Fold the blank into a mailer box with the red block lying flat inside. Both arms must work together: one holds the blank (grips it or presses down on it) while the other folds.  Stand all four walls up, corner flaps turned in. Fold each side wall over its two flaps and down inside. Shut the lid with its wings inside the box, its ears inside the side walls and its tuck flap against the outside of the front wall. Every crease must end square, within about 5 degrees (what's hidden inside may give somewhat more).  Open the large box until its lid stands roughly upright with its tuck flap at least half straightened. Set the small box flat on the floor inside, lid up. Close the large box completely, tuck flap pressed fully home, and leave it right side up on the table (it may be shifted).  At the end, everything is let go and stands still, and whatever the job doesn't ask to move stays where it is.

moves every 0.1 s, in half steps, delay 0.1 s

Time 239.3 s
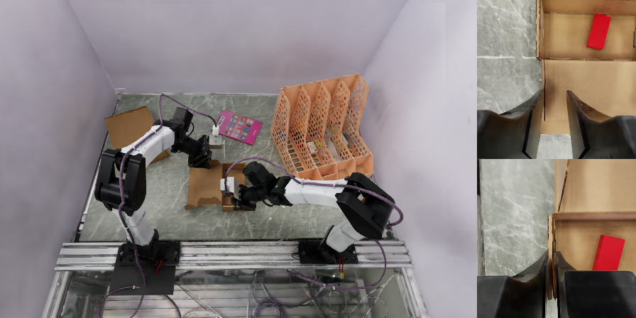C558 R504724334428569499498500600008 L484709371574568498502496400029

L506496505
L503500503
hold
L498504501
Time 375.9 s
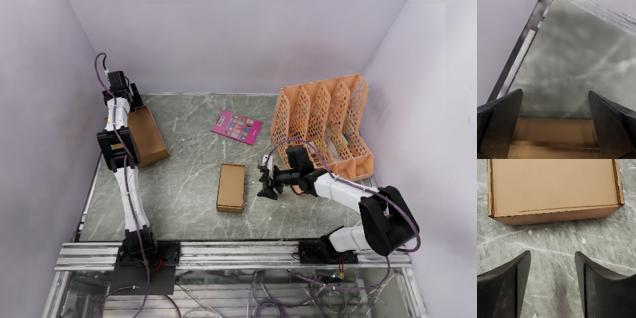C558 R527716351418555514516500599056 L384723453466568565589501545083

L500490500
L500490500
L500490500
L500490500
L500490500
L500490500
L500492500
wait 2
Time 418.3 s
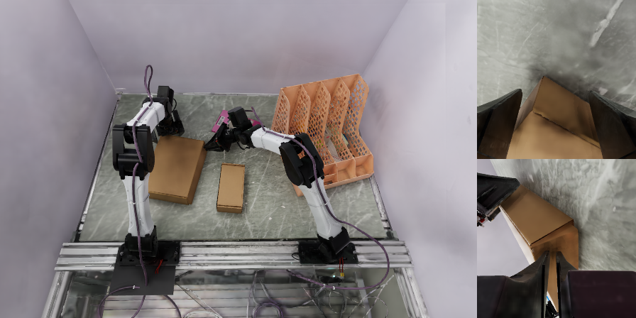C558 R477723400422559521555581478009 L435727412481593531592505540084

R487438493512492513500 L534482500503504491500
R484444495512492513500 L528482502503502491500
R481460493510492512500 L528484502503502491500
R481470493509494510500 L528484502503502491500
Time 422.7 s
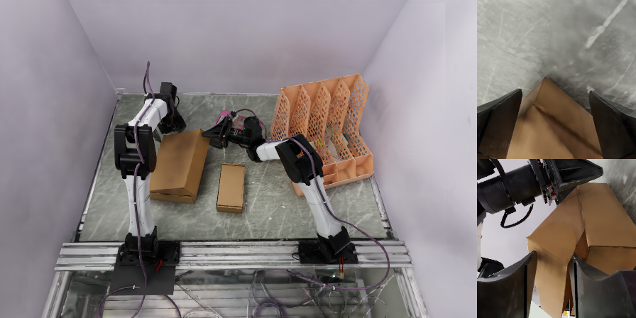C558 R475705401403502525502600501040 L437723413477593530584503555085

R499504503492496496500 L496500508500502494500
R500498506495496497500 L494500506500502494500
R500494506 L494498506
R499490509496498499500 L492498507
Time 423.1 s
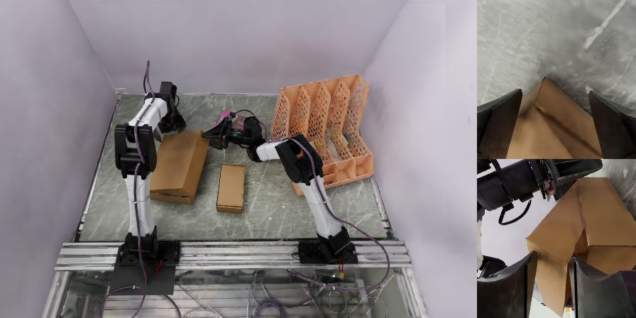C558 R475706400403503523503600499039 L437723414478593530584503555085

R501486510498498501500 L487498506
R500486513 L487498504
R500486515 L486500502
R500488515 L485500500
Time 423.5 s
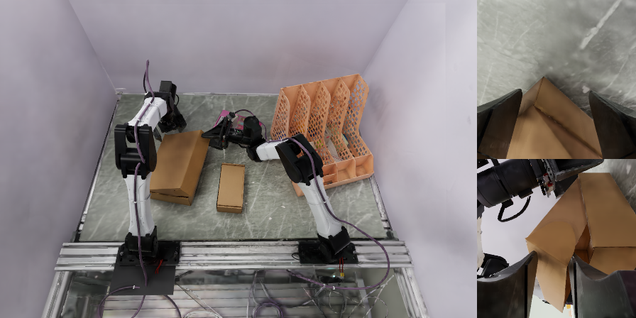C558 R474705399402502520502600499039 L438723414479593530584501554085

R501490516 L484502501
R501492516 L484502501
R501492516 L485502500
R503492516 L487502500
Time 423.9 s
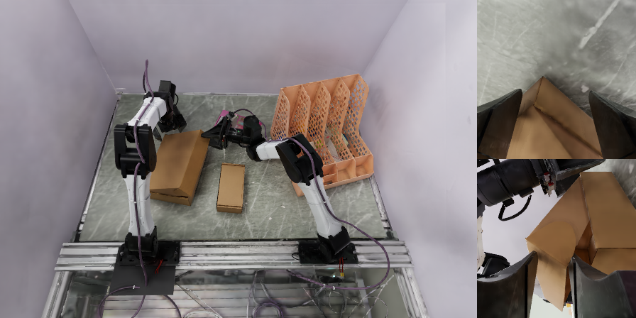C558 R474705399402502520502600499038 L438723415481593530584500554085

R504496513 L489502499
R506500511 L489502499
R505502509 L489502499
R504502507 L491502499
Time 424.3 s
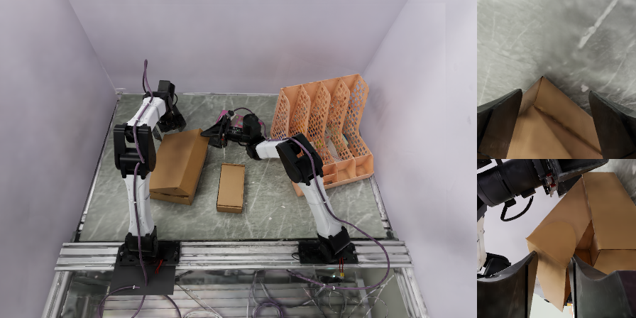C558 R474703400402502519502600499038 L438722415482594530585499553084

R504502505 L491502499
R501502504 L491502499
R501502504 L492502501
R501502504 L494502500
L494502500
L496502499
L496502499
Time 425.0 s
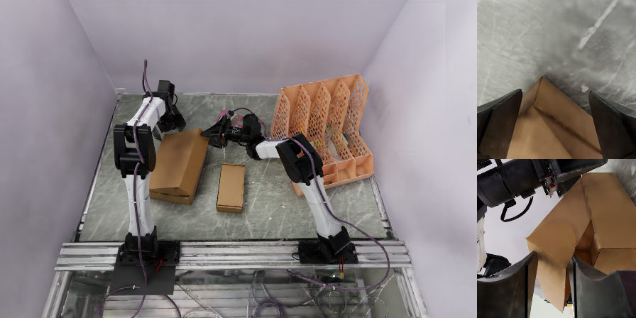C558 R474704400402503520502600498038 L437723415482594530585499553084

L496500499
L497498499
L497498499
hold
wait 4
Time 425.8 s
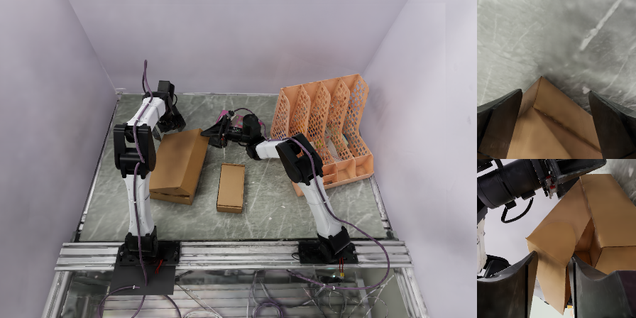C558 R474704400402503520503600498038 L437723415482594530585499553084

R502496499
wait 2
L492470502500500500465
L488440508500500500465
L487420512501500497476
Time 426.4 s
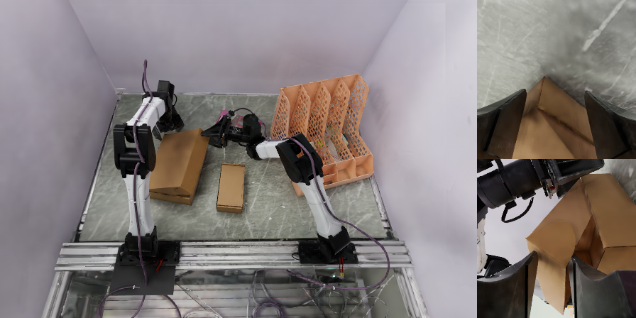C558 R474704400402503520503600498038 L436723415481593530585501553074

R496498495 L495408504503504501500
R496498495 L494416481495508506500
R496500495 L492428467492510509500
L489418466493512513500
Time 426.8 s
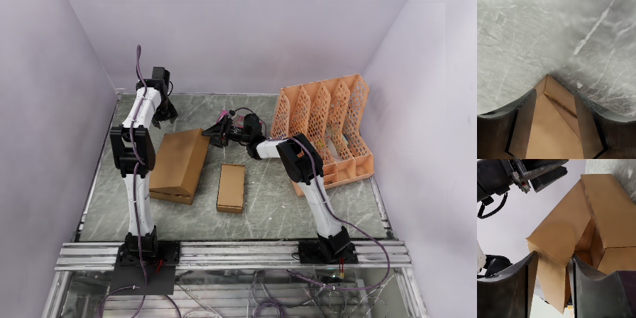C558 R475704401402503521502600498038 L434708418479592534585499553049

L488406470499514515500
L489400472500514515500
R497494499501500502500 L501394464504518520500
R497488499502500506500 L515396453504522526500
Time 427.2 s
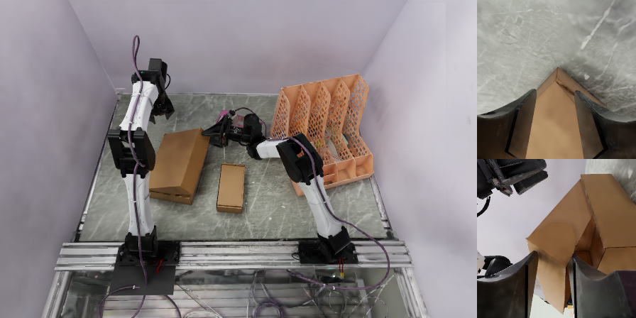C558 R475704401402503521502600498038 L432698417475591535587505549049

R497486499502500506500 L518406452504522526500
R496480499502500508500 L529394451508524527500
R494478500501502510500 L528390449511526528500
R494478500501502508500 L517404453508520527500
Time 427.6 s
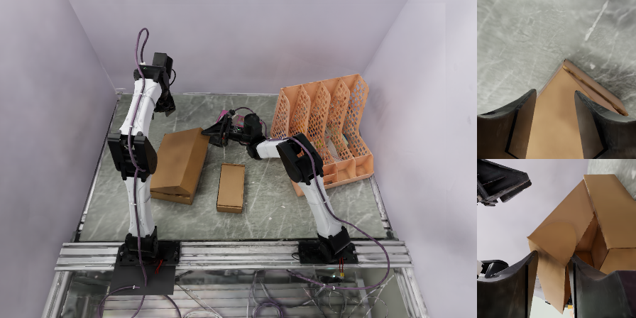C558 R475703401402501521501600499038 L434687412469587539591514540049

R494478500501502510500 L517404448509522529500
R492478501503502510500 L517406446508522531500
R492478501503502510500 L514418452505520530500
R492478501504502511500 L530428442506524534500
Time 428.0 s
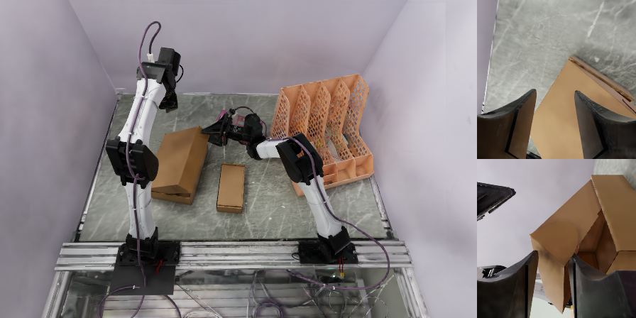C558 R474701401402498521498600499038 L437677408464581546592523532049

R490476501502500512500 L543442436510526537500
R490480503502500512500 L536458447508520531500
R490478503502500512500 L544450454516522531500
R490474501504502513500 L544446461520522531500
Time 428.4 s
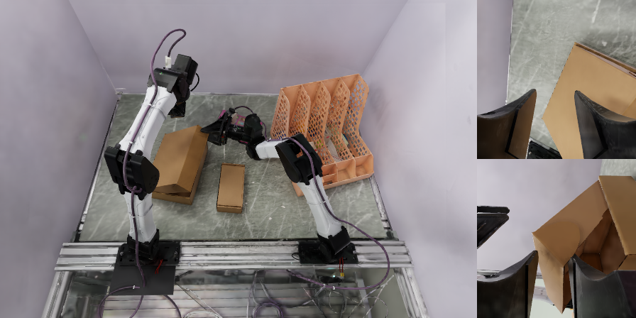C558 R474699401402494521494600500038 L445670398458575552591538518049

R492476501503502510500 L529462466517516526500
R490472501504502511500 L540454462517520528500
R489470504504502513500 L546450458520522531500
R489472504504502513500 L531458465519516526500
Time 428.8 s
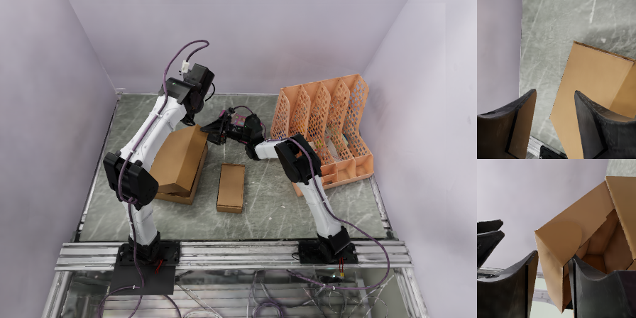C558 R473697401403491521491600500038 L452667394456567559587548510049

R489472504502502514500 L539456458518520530500
R491472505502502514500 L543452457520522531500
R491476505502502512500 L528460464517516526500
R491472505502502514500 L537474463517518526500
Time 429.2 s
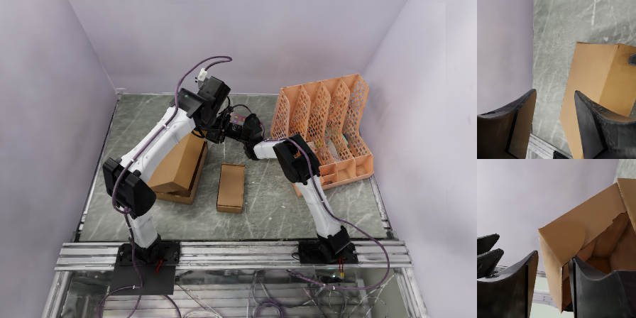C558 R472694401403486520486599502038 L460663387454556569579562502049

R490470503503504516500 L536486468519518526500
R489468506503504516500 L542498461518520530500
R487466506504504518500 L554500460518522532500
R487464506504502518500 L559496462522524531500
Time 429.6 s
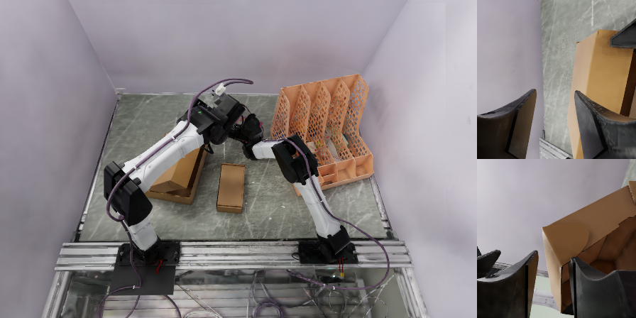C558 R471691401404480520481598503038 L467665381455548576568573495049

R487464506504502518500 L553496462522522531500
R489468506502504518500 L551494461522522531500
R489468506502504518500 L549490463523520526500
R491474505500504515500 L533484473521514519500
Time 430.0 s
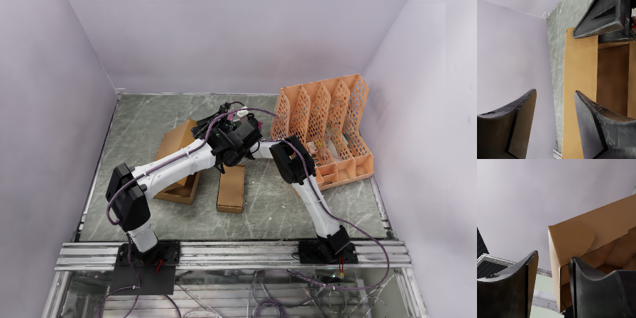C558 R470688402405475519475597505038 L476668376460538583555583489049

R493480504501504510500 L510496484518512517500
R497484503501504508500 L491504492517510515500
R497486505500504506500 L484512495515512514500
R497488505500502506500 L493496498514508506500
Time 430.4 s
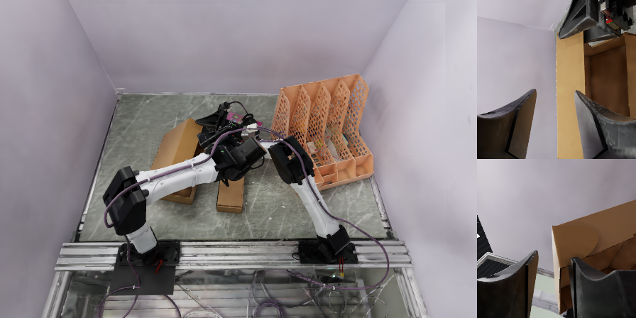C558 R469686402406471519471596506038 L480673373464528589541590488049

R497490505500502506500 L501490502515508501500
R497492503 L501490502515506501500
L495500497512506505500
L495500497512506505500
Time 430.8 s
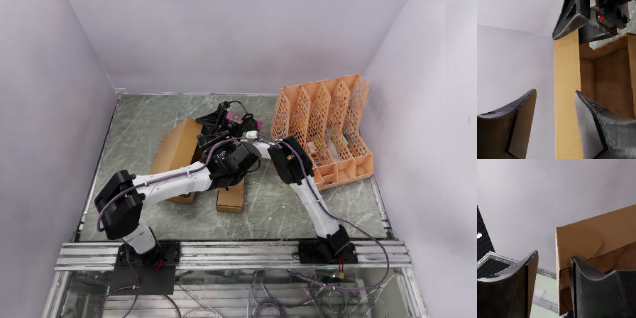C558 R469685402407469520469595506038 L480675373467524591537592489049

L495498497511506503500
L494498495511506501500
L494494495510506499500
L497490497510504497500
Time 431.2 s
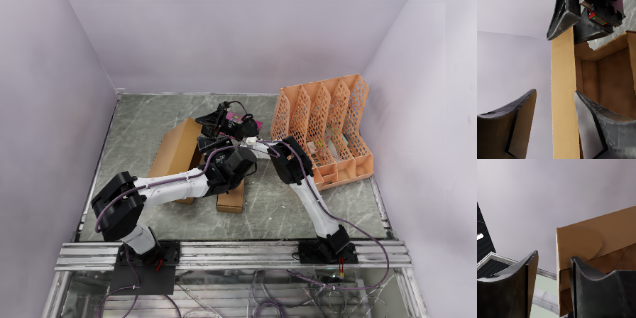C558 R469685402408468520468595506038 L479678373470521593530595489049

L497486497509502495500
L497486497506502494500
L496488493506500494500
L494492494505500494500
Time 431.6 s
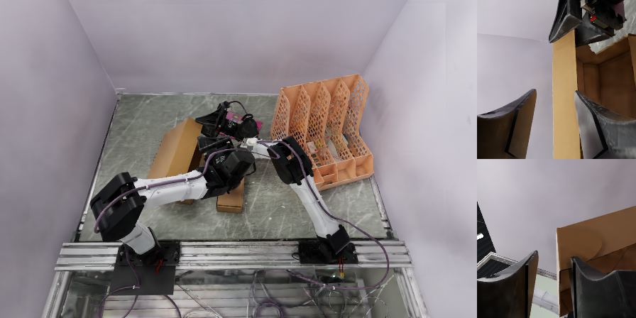C558 R469685402408468520468595506038 L479678374471519594530595491049

L494494494505500494500
L498496494
hold
hold
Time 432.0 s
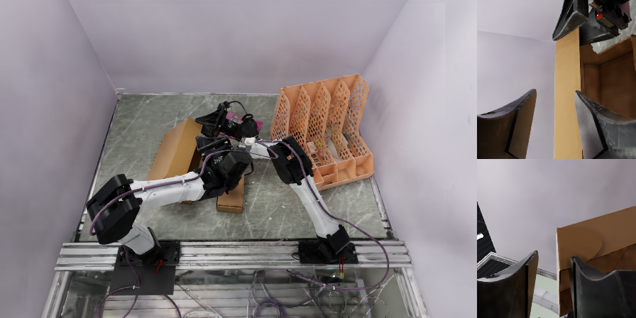C558 R469685402408468520468595506038 L478677373471517594532594493049

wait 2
R498498488
R495496478
R495496478
R496494474
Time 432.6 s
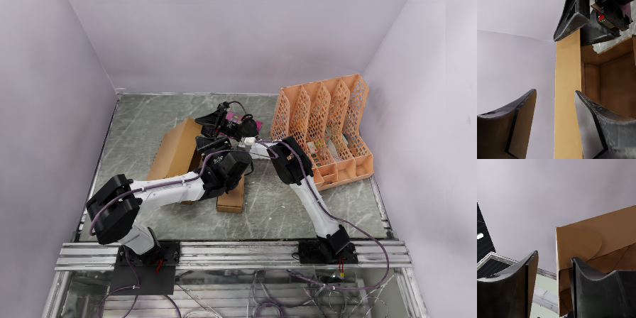C558 R468685401407468520469595505038 L478676373471517594533594493049

R500484473
R502478474
R504468480505504503500
R504452480508504504500
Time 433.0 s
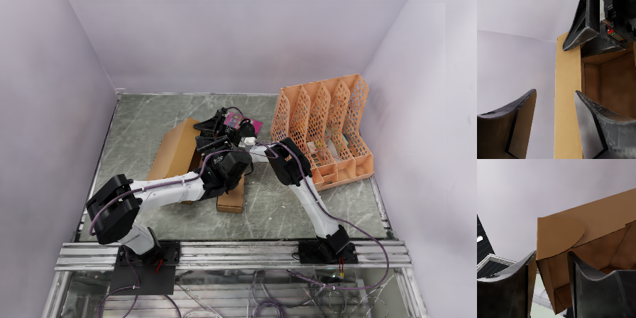C558 R467690398406471520471596501038 L478676373471517594533594493049

R506444479510504505500
R507440475510504505500
R507440475512504505500
R506444479512504505500
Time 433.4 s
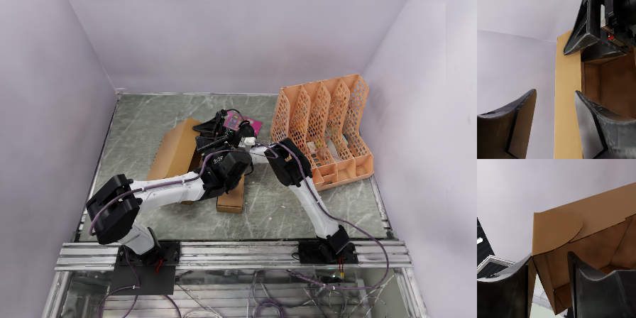C558 R466690397406472521471596500038 L478676373471517594533594493049

R507448483512504505500
R509452489510504505500
R510456491510504505500
R510454491510502505500
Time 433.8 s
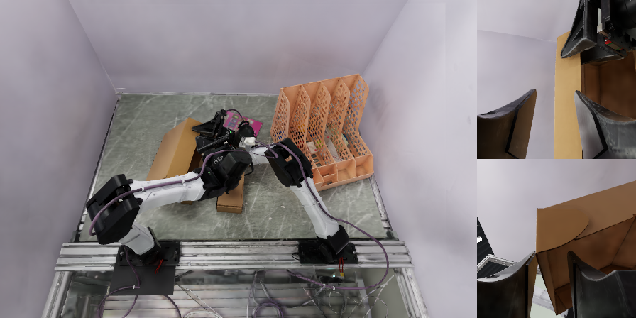C558 R466689395406471521471596501038 L478676373471517594533594493049

R510454491510502505500
R508456491510502505500
R506464494508502504500
R503480497
